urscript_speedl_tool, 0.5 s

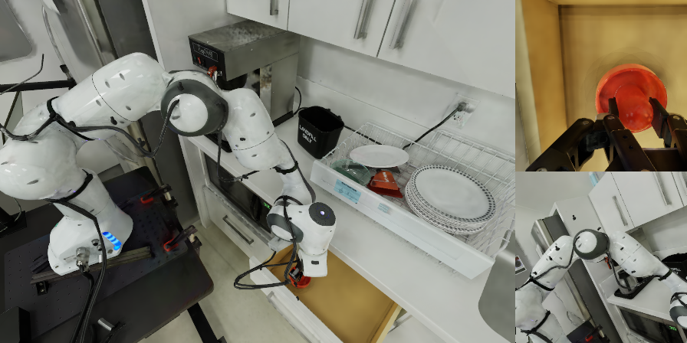R 149 857 364, -3 100 -1, 72 3 69, 32. Camera 754, 0 71 71, 100 0 0

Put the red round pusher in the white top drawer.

speedl(in_tool([-0.001, -0.002, 0.028, 0.00, -0.01, 0.00]), a=5)
rq_move(255)
